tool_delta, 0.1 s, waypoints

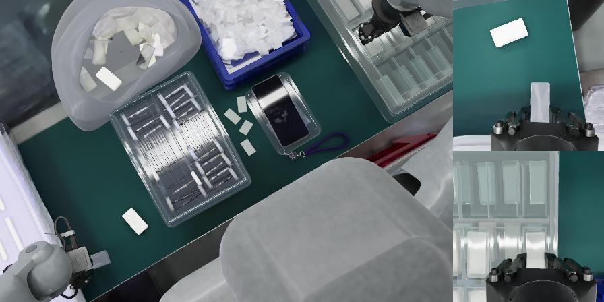R 335 1268 470, 0 100 1, -86 0 -52, 30. L -314 1317 -49, 8 100 3, 36 0 -93, 31. Camera 1336, 0 99 16, 100 0 0

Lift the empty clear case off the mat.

R500500500500499499513 L507497491499500500493
